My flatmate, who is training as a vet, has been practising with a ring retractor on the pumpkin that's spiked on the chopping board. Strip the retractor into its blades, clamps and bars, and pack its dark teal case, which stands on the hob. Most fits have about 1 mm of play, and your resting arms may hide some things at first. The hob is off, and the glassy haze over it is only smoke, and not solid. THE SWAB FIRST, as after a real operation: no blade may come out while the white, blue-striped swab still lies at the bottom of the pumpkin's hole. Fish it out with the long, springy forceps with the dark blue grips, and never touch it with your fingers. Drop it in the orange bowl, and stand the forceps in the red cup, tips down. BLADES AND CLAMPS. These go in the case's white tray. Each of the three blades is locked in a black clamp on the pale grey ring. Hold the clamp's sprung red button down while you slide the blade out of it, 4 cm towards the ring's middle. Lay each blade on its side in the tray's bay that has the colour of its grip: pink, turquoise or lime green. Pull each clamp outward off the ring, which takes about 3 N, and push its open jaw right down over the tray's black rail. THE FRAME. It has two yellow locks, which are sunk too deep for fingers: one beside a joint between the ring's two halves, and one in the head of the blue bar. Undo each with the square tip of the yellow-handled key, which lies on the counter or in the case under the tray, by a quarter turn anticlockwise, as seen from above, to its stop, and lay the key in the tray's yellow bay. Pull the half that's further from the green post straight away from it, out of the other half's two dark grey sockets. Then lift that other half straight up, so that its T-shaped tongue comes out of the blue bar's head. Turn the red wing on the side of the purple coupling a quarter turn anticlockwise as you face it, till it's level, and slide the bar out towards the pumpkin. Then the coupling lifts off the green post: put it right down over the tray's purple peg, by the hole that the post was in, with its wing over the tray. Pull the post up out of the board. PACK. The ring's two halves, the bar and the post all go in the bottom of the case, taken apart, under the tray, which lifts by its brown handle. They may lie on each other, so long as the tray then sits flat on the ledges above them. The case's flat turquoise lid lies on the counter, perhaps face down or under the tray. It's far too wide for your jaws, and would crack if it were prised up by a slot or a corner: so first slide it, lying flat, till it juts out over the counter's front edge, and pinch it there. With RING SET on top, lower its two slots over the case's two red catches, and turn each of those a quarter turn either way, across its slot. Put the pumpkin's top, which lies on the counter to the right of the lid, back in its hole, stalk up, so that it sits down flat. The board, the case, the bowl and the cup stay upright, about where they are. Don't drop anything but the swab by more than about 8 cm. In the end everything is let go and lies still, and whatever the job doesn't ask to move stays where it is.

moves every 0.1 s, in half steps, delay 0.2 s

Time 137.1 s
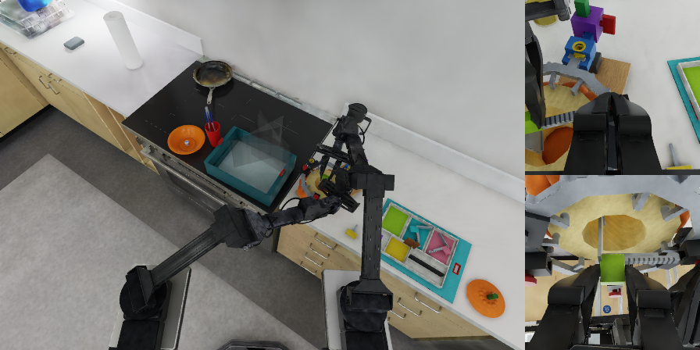C560 R564737385478582447587492451024 L584731374563548562570500429000

R499510498
R498506501
R498504501
hold
hold
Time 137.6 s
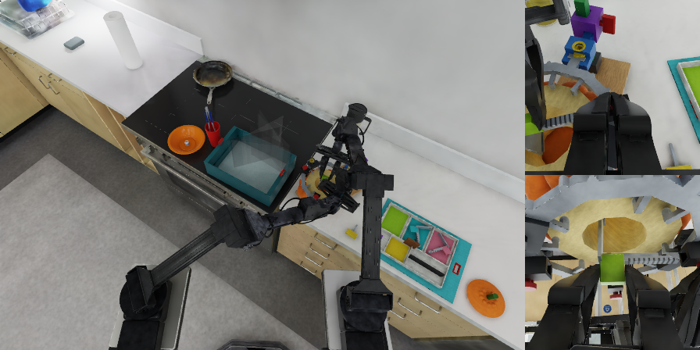C560 R564738385478582447587491451024 L584732374563548561570500429000

hold
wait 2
R500472500
R500442500
R501420502
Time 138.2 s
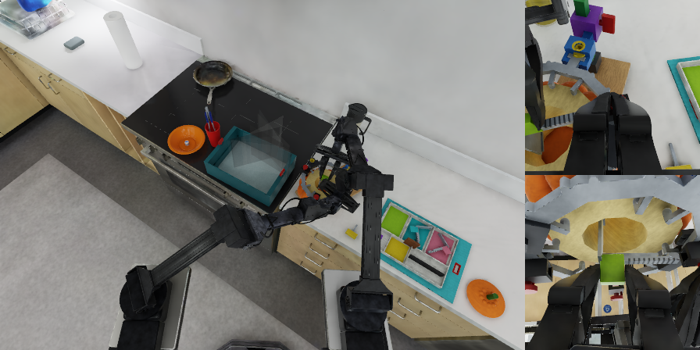C560 R564738384478582446587491451024 L584732374563548561570500429000

R500408504507502489490 L487468499496498506514
R501406504509506477490 L474438493494496513507
R501426504510508475490 L449430502492492512509
R506450498510508475490 L435432510491490510500
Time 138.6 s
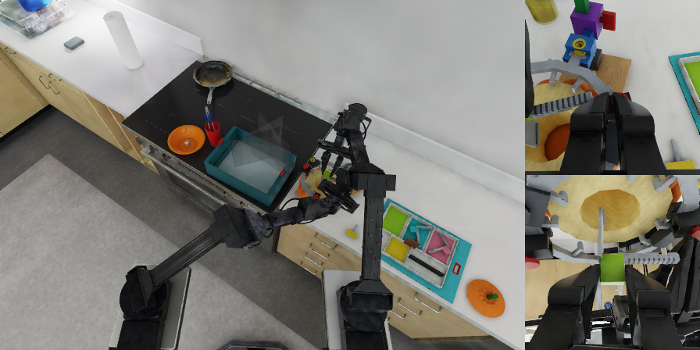C560 R564728384481582447586487450024 L582732373561551561570503428006

R509466495508510476490 L428426519495492508500
R507476495506506481490 L450422521499492503500
R507476495506506481490 L451422523498492501509
R509476495507508480490 L444426517497494503509
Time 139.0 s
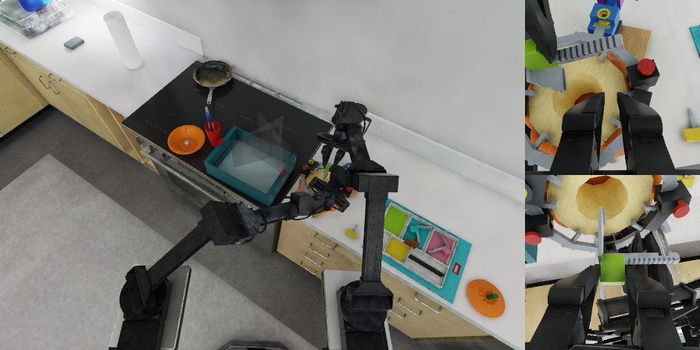C560 R565720385490587451581479445024 L571731372551562559572507431012

R509474495510510477490 L432422519497494503505
R507478495508506482490 L450428521499494498500
R509480495508506482490 L448430522499494498509
R512480493507508480490 L442432518498494501509
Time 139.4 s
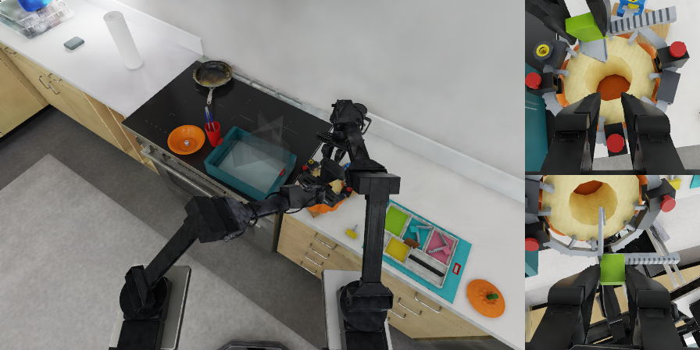C560 R566717385498589455575472440024 L560727373544568558574509433020

R512476493510508475490 L431428520497492503505
R509480495508506482490 L450434521497494499500
R511484494508506482490 L450436519497494499509
R516484492509508479490 L442438516497494499509
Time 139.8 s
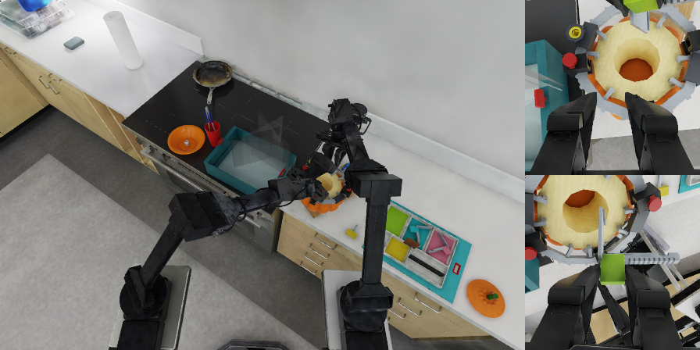C560 R567714384508591460567465435024 L547723376537574557576511435029

R518482491510508477490 L431434520497492499505
R514484492508506482490 L450438519499494496500
R514486492508506482490 L448442520499494496509
R518486491511506479490 L440442516497494497509
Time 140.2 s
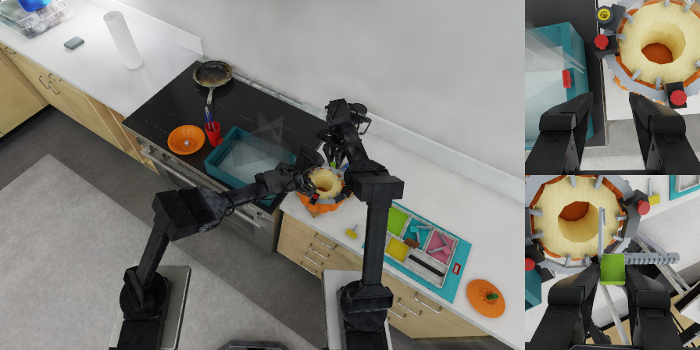C560 R569712384516592464560462430024 L536720377532578554577512437037

R522486490512508474490 L429438521497492497505
R515488490508506482490 L448444520499492496500
R515488490508506482490 L447448518499492496509
R522490490511506479490 L440448516497492497509
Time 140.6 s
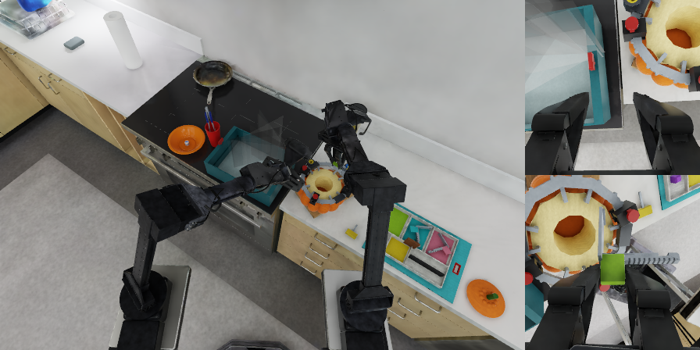C560 R571711383526591469552459425024 L524716379528581551579511440045

R525490488512506476490 L430444518496492495505
R520492490508504482490 L446448521500492494500
R521494488508504482490 L443452519500490494508
R525494488510506477490 L440450516498492494508
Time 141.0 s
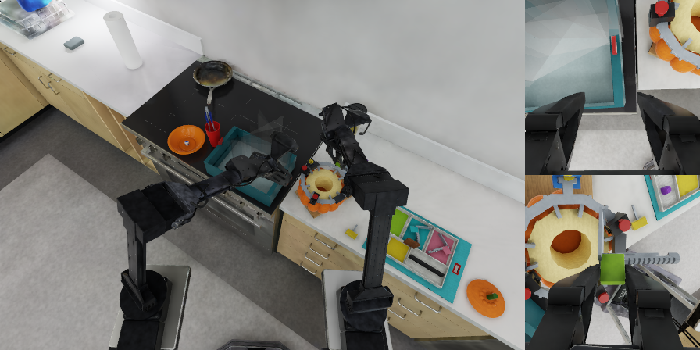C560 R574710382535590473544459420024 L513713380524584548581509442054

R529494487512506474490 L428446519498490494505
R524494489510504481490 L444452521500490494500
R525498488510502481490 L443456519499490492509
R531500486511504479490 L438454517499492492509
